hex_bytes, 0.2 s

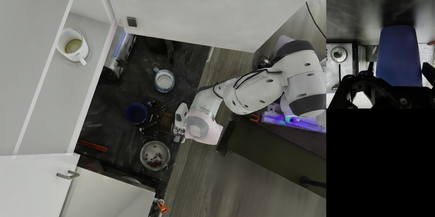R -90 1396 138, -91 31 29, -31 -2 -95, 87. Camera 1462, 1 99 12, 100 -1 0

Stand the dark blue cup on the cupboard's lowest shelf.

7FF808800800800800003
